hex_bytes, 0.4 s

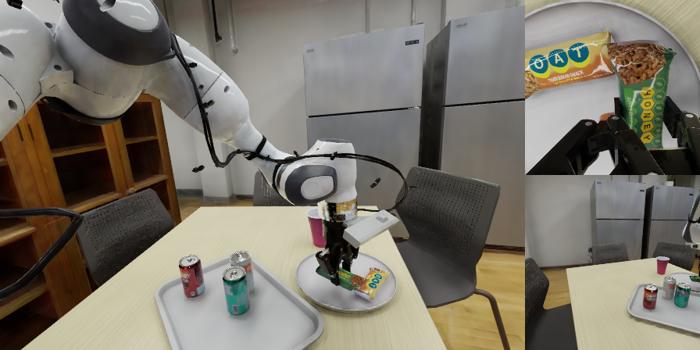R 156 416 566, 2 100 3, -83 3 -56, 39. Camera 474, -2 23 97, 100 10 0

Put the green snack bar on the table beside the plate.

80680480D8058127F78DB
